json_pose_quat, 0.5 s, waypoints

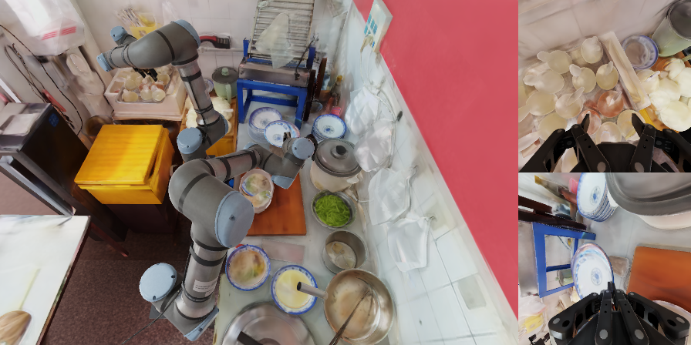R 437 294 189, -11 67 -73, 12 -72 -68, 4. L -323 828 175, 12 23 -97, 90 -43 1, 84. Camera 321 -504 1091, 0 58 -81, 100 1 0
{"right": {"position": [0.437, 0.294, 0.189], "rotation": [0.365, -0.927, -0.078, 0.031], "gripper": 0.004}, "left": {"position": [-0.323, 0.828, 0.175], "rotation": [0.068, -0.838, -0.530, -0.112], "gripper": 0.084}}

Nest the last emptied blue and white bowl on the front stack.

{"right": {"position": [0.394, 0.444, 0.202], "rotation": [0.359, -0.920, -0.148, 0.057], "gripper": 0.000}, "left": {"rotation": [0.067, -0.837, -0.531, -0.112], "gripper": 0.083}}
